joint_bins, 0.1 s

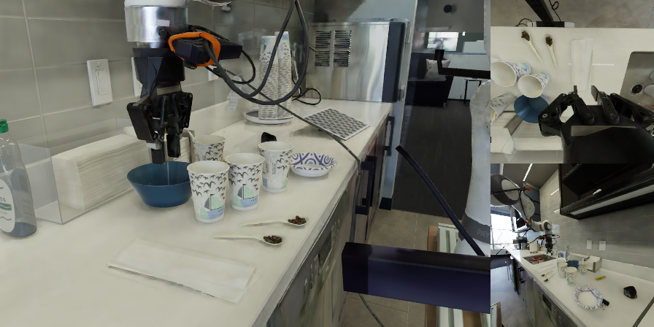R joints 13 9 19 -106 -4 114 33, 517 302 194, 0 -1 -100, -1 100 -1, 40. Camera 153 798 374, 39 -87 -31, -91 -41 0

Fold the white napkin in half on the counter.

done
